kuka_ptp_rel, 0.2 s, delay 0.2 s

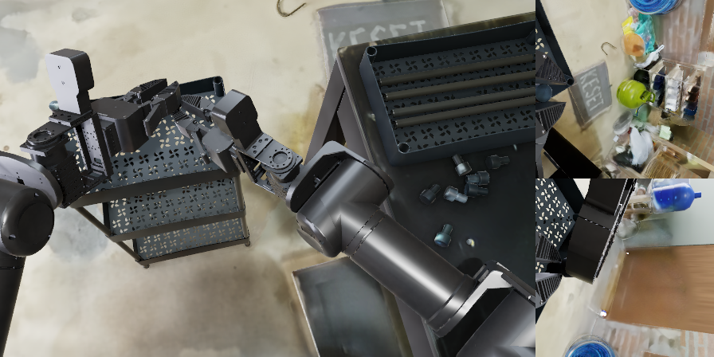R joints -25 -14 46 -83 -23 16 3, 560 88 731, 69 65 -30, 69 -73 0, 10. L joints -18 26 -15 -103 44 50 -5, 573 103 769, 68 -56 -48, -47 -83 30, 19. Camera 147 -4 1467, 35 -4 -94, -12 -99 0

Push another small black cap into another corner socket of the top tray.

R: PTP_REL {A1 0.19, A2 -0.12, A3 -0.07, A4 -0.10, A5 -0.16, A6 -0.38, A7 0.01}
R: GRIP(34.3)
L: PTP_REL {A1 -0.03, A2 0.06, A3 -0.10, A4 0.04, A5 0.09, A6 -0.09, A7 -0.01}
L: GRIP(0.0)
